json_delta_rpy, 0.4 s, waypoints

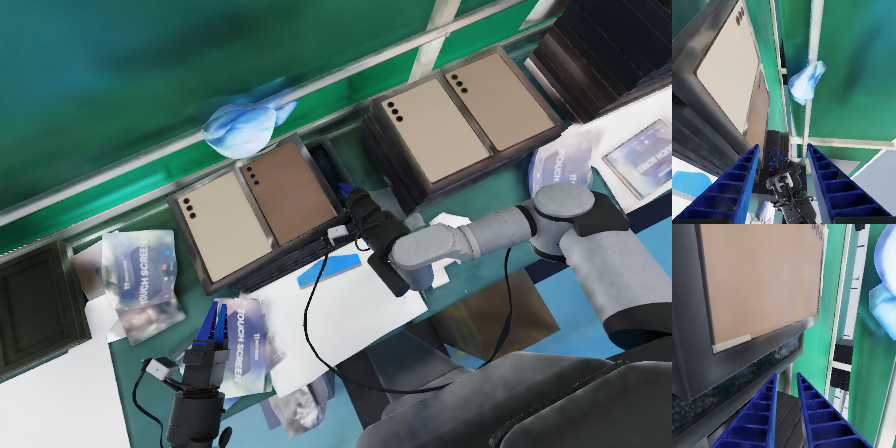R 487 -40 152, 83 20 -52, 52 9 85, 22. L 334 317 237, 89 -43 -14, 12 -6 99, 49. Camera 267 81 866, 19 -9 -98, -42 -91 0

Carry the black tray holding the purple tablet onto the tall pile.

{"right": {"position": {"x": -28.1, "y": -7.9, "z": 12.3}, "rotation": {"roll": 4.7, "pitch": -14.9, "yaw": -2.0}, "grip": 0.54}, "left": {"rotation": {"roll": 0.0, "pitch": 0.0, "yaw": -0.1}}}
